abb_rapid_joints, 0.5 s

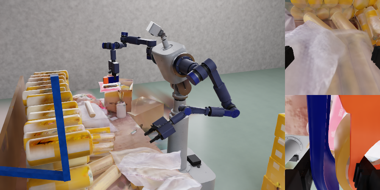R joints 23 24 8 -119 94 98 46, 393 -441 354, -1 -1 -100, 14 -99 1, 28. L joints 101 92 -77 -131 22 37 -15, 395 428 223, 88 0 -47, 1 -100 1, 82. Base. Head -11 60. Camera 876 1660 975, -32 -88 -34, -94 34 0
T_ROB_R: MoveAbsJ [23.1,24.4,8.4,-118.9,94.2,98.1,45.8], vmax, fine, tool0;
T_ROB_R: g_MoveTo 27.6;
T_ROB_L: MoveAbsJ [100.8,92.3,-77.0,-130.5,21.7,36.7,-15.0], vmax, fine, tool0;
T_ROB_L: g_MoveTo 82.0;
Set_base [0.0,0.0,0.0];
Set_head [-10.9,59.9];

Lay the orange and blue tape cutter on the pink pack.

T_ROB_R: MoveAbsJ [22.5,9.1,6.2,-115.4,92.8,95.3,41.8], vmax, fine, tool0;
T_ROB_R: g_MoveTo 0.0;
Set_base [0.0,0.0,-0.3];
